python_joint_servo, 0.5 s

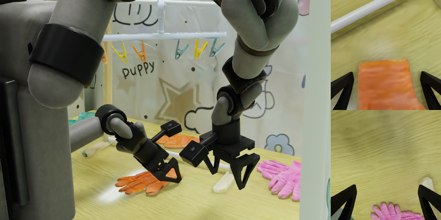R joints -56 93 -79 -128 -53 -28 -46, 275 -279 112, 10 -3 -99, 34 94 0, 79. L joints 24 6 -40 -127 -14 66 4, 382 -62 13, 59 -31 -75, -47 -88 0, 85. Camera -452 -602 532, 79 52 -33, 55 -83 0
right.servo_j([-0.981, 1.624, -1.374, -2.228, -0.919, -0.480, -0.806])
right.gripper.move(0.079)
left.servo_j([0.424, 0.101, -0.706, -2.220, -0.253, 1.148, 0.061])
left.gripper.move(0.085)

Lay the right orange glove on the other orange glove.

right.gripper.move(0.081)
left.servo_j([0.424, 0.104, -0.700, -2.217, -0.248, 1.143, 0.060])
left.gripper.move(0.077)
